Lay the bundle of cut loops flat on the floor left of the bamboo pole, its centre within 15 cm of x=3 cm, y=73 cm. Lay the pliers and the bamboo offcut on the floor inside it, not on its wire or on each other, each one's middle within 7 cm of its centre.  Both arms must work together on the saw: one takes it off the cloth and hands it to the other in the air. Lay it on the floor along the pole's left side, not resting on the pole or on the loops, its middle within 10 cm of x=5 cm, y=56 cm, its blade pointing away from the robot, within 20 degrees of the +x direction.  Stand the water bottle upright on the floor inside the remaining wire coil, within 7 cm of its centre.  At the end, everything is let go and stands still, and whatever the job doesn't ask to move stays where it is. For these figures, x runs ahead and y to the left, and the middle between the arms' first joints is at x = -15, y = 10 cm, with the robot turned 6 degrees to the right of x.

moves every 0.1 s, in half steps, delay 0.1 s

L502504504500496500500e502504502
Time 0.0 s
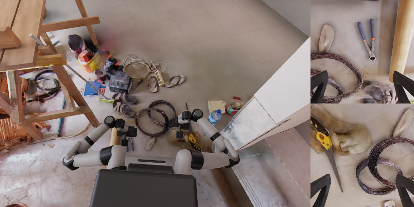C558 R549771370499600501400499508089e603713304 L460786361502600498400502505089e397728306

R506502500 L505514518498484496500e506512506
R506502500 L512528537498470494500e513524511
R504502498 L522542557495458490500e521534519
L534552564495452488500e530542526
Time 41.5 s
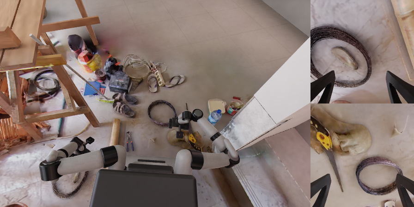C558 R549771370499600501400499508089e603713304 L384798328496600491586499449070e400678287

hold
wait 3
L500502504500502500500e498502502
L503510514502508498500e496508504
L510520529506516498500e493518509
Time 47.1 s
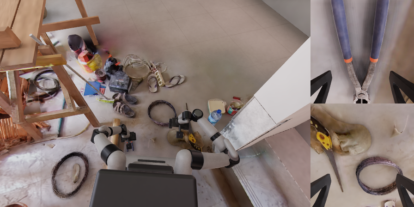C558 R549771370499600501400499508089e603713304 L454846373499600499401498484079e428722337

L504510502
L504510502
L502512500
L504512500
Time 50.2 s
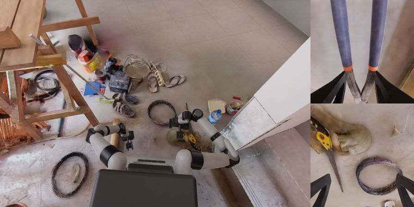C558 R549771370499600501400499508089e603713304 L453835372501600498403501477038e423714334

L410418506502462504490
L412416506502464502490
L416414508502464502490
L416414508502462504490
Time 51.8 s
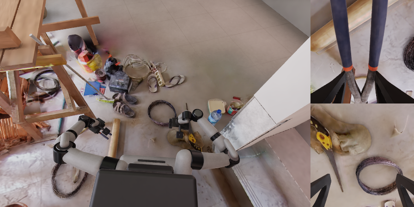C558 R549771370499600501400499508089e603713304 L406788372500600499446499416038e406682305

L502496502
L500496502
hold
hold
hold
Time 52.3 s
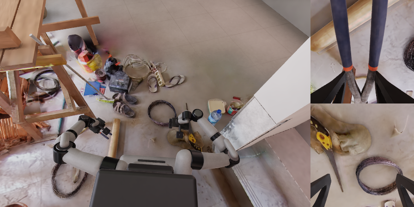C558 R549771370499600501400499508089e603713304 L406788372500600500446500416038e406682304

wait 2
L500502500500496498490e500502502
L494512498498488494490e498508504
L484526497497476492490e494518506
L472542494495462488490e491526509
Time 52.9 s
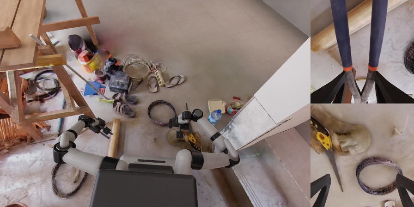C558 R549771370499600501400499508089e603713304 L407788373503600499450501414038e405683305

L463556484495452484490e489534509
L447566479493442482490e487540509
L434576470493432482490e484546507
L421584459491424487490e484552505
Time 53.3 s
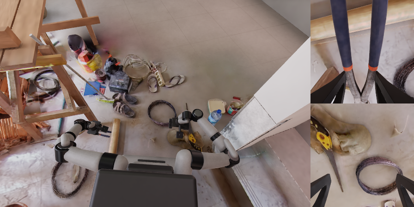C558 R549771370499600501400499508089e603713304 L401799371515599499483502401038e403690307

L408590442489420489490e484554501
L395592429487416493490e484558497
L382590412486414497490e484558493
L376588390484414501490e485558489
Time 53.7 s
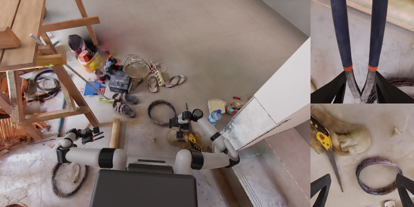C558 R549771370499600501400499508089e603713304 L381817361524597505546493411038e400702307

L373582372482414505490e487556485
L374570360483416509490e487554481
L380558354483422511490e489550479
L386544351483428515490e491546479
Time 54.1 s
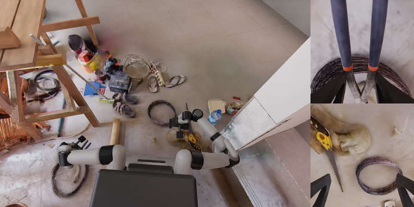C558 R549771370499600501400499508089e603713304 L358831337517598506588488453038e398712304

L396532355485434517490e493540478
L411520364487442515490e495534478
L424510379489452515490e495528480
L435502398489462515490e497522482
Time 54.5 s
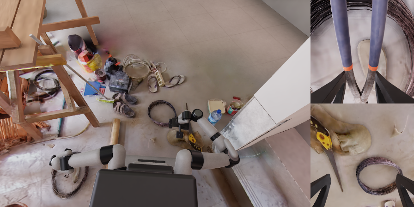C558 R549771370499600501400499508089e603713304 L343836315508600504599492490038e396719301

L451496421491472513490e497516486
L467494450495484508490e497508492
L478494473496494506490e498504496
L485494485
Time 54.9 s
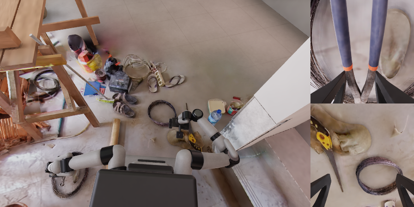C558 R549771370499600501400499508089e603713304 L336837304503600501600497506038e396722299

L485494491
L487494489
L487494489
L487494489
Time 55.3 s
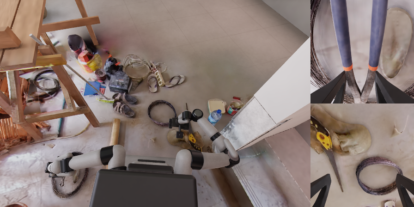C558 R549771370499600501400499508089e603713304 L336836303502600501600498507038e396722299

L489494491
L491496493
L496498496
hold
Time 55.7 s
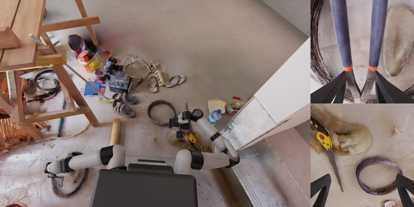C558 R549771370499600501400499508089e603713304 L335836302501600500600499507038e396722299

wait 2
L498510498
L498520498
L504530498
L512532497
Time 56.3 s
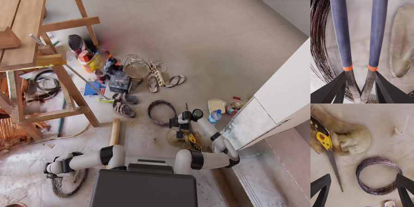C558 R549771370499600501400499508089e603713304 L332836302498600500600502508038e396724299

L514530497
L512526499
L506520500
L508520501
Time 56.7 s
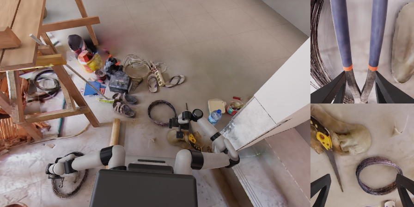C558 R549771370499600501400499508089e603713304 L333841302499600500600501508038e398730299

L510522501
L512520499
L512518499
L510516499
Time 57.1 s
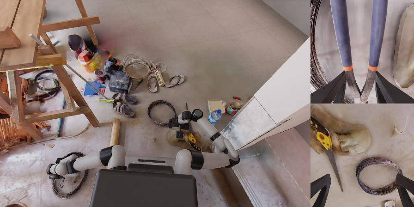C558 R549771370499600501400499508089e603713304 L333844302499600500600501508038e399734300

L508514499
L510516499
L510516499
L512516499
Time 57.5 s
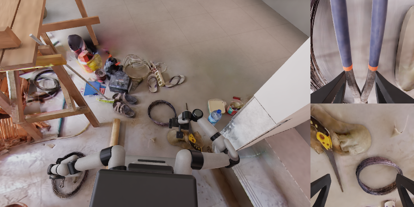C558 R549771370499600501400499508089e603713304 L332846302499600500600501507038e400736300

L510516499
L508516499
L510518499
L514518497
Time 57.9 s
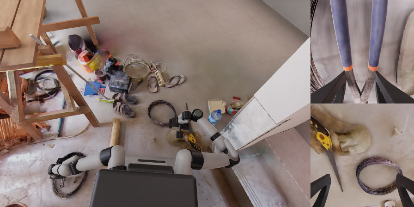C558 R549771370499600501400499508089e603713304 L332847302499600501600501507038e401739300

L514516497
L510510497
L508506499
L508504499
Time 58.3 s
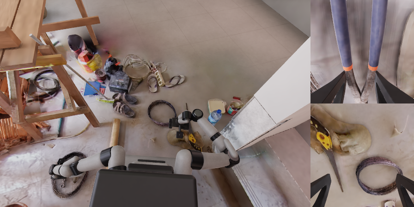C558 R549771370499600501400499508089e603713304 L333849302499600500600501507038e401741300

L508504499
L506504502
L506504502
L504502502
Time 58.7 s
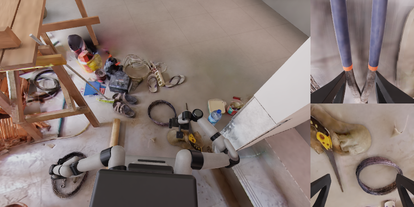C558 R549771370499600501400499508089e603713304 L333849302500600500600500507038e401741300

hold
hold
hold
L500500502502500500517
L500500502502500500517
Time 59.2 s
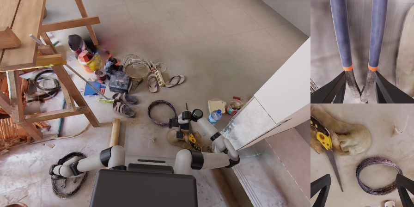C558 R549771370499600501400499508089e603713304 L334850302500600500600500507038e401741300

L500500500500500500515
hold
hold
hold
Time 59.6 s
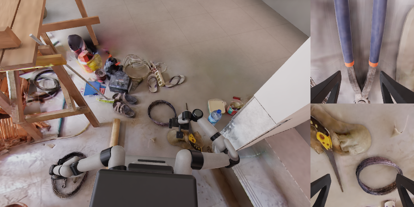C558 R549771370499600501400499508089e603713304 L333849302500600500600500508053e401740300

hold
L502476502
L500470500
L485440511
L496414530504508504500
L505396538504514504500
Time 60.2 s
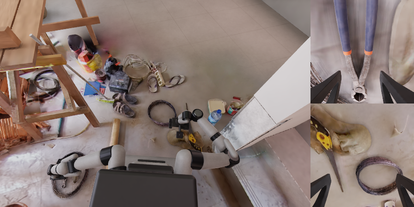C558 R549771370499600501400499508089e603713304 L336843300502600498600498506053e399731300

L506392568510526505500
L515398577510534505500
L513442547506522504500
L499478520504506504500
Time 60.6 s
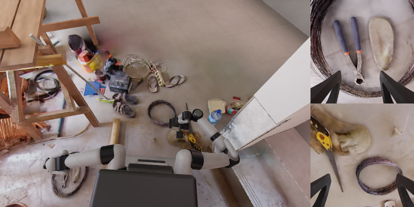C558 R549771370499600501400499508089e603713304 L339824311501600503599499489053e396708299

L498502496
L500504494
L500504496
L500504496
L500502496
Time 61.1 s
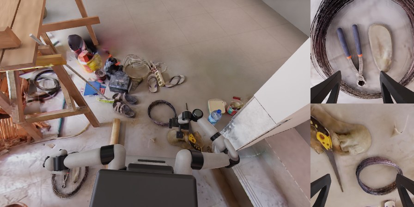C558 R549771370499600501400499508089e603713304 L339822312500600504599500488053e396705298

hold
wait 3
R500504502e500500500
R502514506500504500500e500500500
R505530508500510502500e498500500
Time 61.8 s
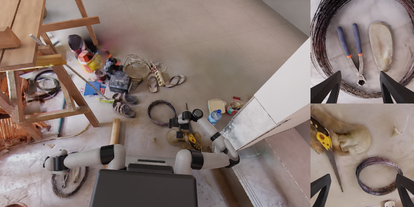C558 R549772370499600501400499508089e603713304 L339823312500600504599501488053e396705298

R513544515500518502500e498498500
R517554521502520502500e498496500
R528564524506522500500e498496500
R534574526510522499500e498494500
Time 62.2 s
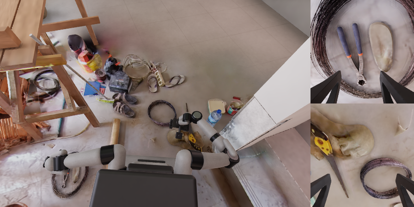C558 R552781372498600501402498519089e603713304 L339823312500600504599501488053e396705298

R544582525512520497500e496494500
R560584526516518495500e496494498
R566580528522514493500e496492498
R572578521525508490500e496492496
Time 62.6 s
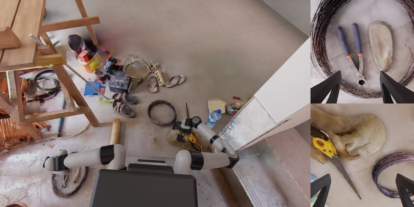C558 R561799376501600510405497532089e602712304 L339823312500600504599501488053e396705298

R577572515527500490500e498492496
R579564509527492490500e498490494
R578556499525484490500e498490494
R568544492523474490500e498490494
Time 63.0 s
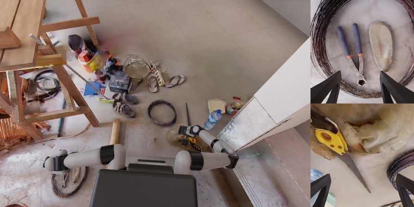C558 R578817377506595529404498527089e601710303 L339823312500600504599501488053e396705298

R559536484522468493500e498490494
R548528475518464495500e498490494
R538522465514460497500e498490494
R528516462510460499500e498490494
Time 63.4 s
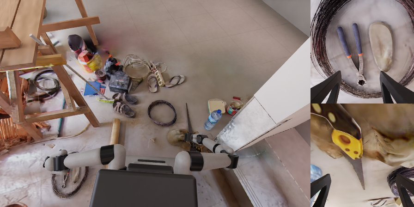C558 R587825370500591541400500502089e601709302 L339823312500600504599501488053e396705298

R521514458506462500500e498492494
R515508459502464500500e500492494
R509506461500470502500e500494496
R506502472500478502500e500494496
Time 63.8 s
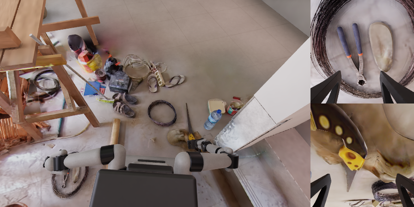C558 R590828362491591541402500479089e601708301 L339823312500600504599501488053e396705298

R505500484502486500500e500496498
R500496498502494502500e500498500
R498496504
R498496506
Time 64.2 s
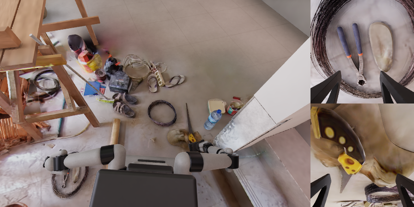C558 R591828358487591540404499472089e600707300 L339823312500600504599501488053e396705298

R498498504
R498498504
R498498504
R500498504
hold
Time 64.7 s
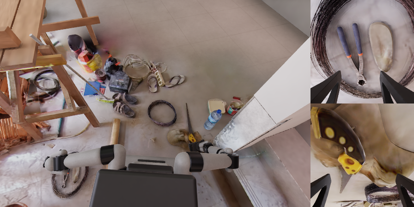C558 R591828358487591540404499472089e600707300 L339823312500600504599501488053e396705298

hold
hold
hold
R503520510500498500480
R505542518500498500480
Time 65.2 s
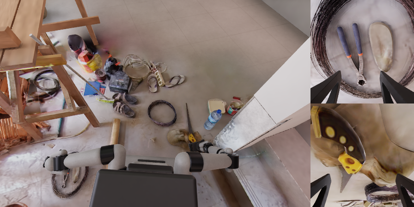C558 R592828358487591540404499472084e600708301 L339823312500600504599501488053e396705298

R499556522500498500491
R487560511
R489548509
R496536506
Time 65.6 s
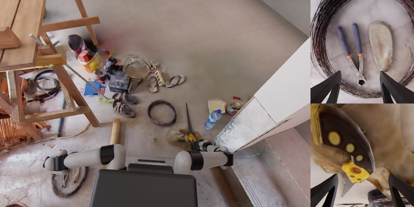C558 R594838363488591540404500471069e598717306 L339823312500600504599501488053e396705298

R496532506
R494528504
R490520501
R492516499
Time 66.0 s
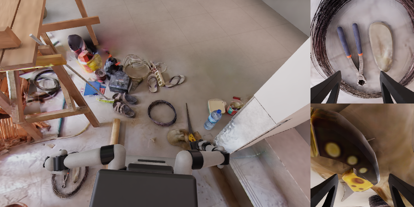C558 R594843364488591540404500471069e596722308 L339823312500600504599501488053e396705298

R496516500
R496518502
R494518502
R494518500
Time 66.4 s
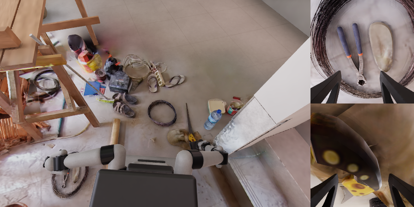C558 R595845365488591540404500471069e595724308 L339823312500600504599501488053e396705298

R494516500
R494510498
R494506498
R494504498
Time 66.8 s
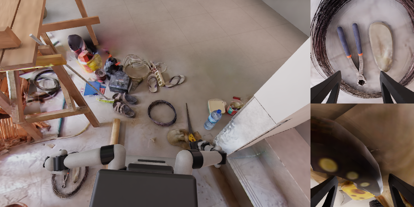C558 R595846365488591540404500471069e595726309 L339823312500600504599501488053e396705298

R494504498
R494504498
R494504498
R496504498
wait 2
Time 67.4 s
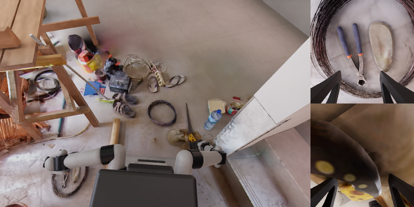C558 R594847365487591540404499471069e595726309 L339823312500600504599501488053e396705298

hold
hold
R500500500500498500460
R500500500500498500460
R500500500500500500460
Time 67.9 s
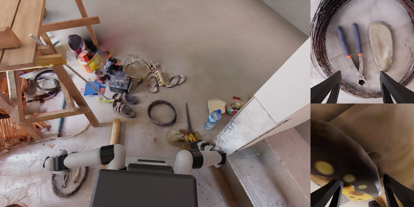C558 R594847365487591540404499470050e595726309 L339823312500600504599501488053e396705298

R498500502500500500460
R498500500500500500460
R500498502500500500460
R500470500
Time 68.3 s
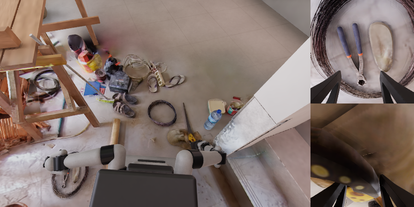C558 R594847365487591540405499470044e595724309 L339823312500600504599501488053e396705298

R500442500
R498412504
R516396507502504494490
R491402513505500490490
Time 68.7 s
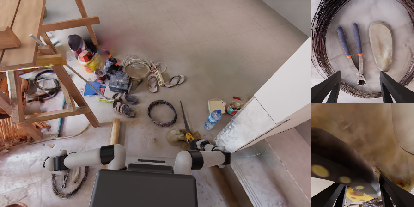C558 R589836365483590540405497468044e597717307 L339823312500600504599501488053e396705298

R457418515507494489490
R431432515507490491490
R425436517509490491490
R465460512506496494490
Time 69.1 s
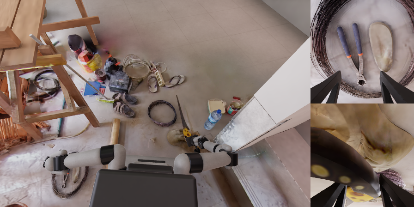C558 R577820368485588545407503463044e599705303 L339823312500600504599501488053e396705298

R506486502
R524502492498502494490
R516502493
R512502493
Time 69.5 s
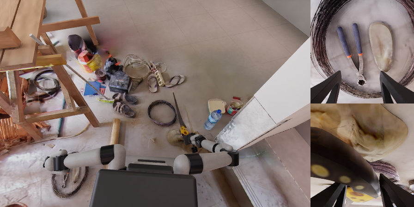C558 R573817370485587547408504462044e599702303 L339823312500600504599501488053e396705298

R512502493
R510500495
R508498497
R504498500
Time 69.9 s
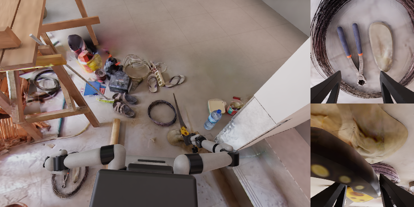C558 R574817369485588546408505462044e599702303 L339823312500600504599501488053e396705298

hold
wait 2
R488500507500498498490e496502506
R448502528504492496490e490512525
R391500553510486495490e479522547
